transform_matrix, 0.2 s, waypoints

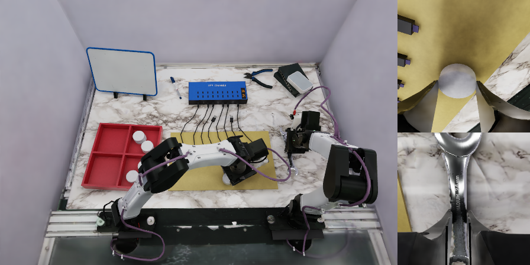R 283 -339 17, 45 2 -89, 1 -100 -1, 19. L 161 -84 30, 9 -17 -98, -90 -43 -1, 48. Camera -162 41 962, 49 0 -87, -1 -100 0
right matrix: 0.893 0.012 0.449 0.283 0.006 -1.000 0.015 -0.339 0.449 -0.011 -0.893 0.017; gripper: 0.019
left matrix: 0.425 -0.901 0.088 0.161 -0.886 -0.434 -0.166 -0.084 0.188 -0.007 -0.982 0.030; gripper: 0.048

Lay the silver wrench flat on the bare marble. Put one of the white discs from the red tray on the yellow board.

right matrix: 0.893 0.012 0.450 0.285 0.006 -1.000 0.015 -0.340 0.450 -0.011 -0.893 0.018; gripper: 0.036
left matrix: 0.426 -0.901 0.088 0.159 -0.885 -0.435 -0.167 -0.085 0.188 -0.007 -0.982 0.028; gripper: 0.064
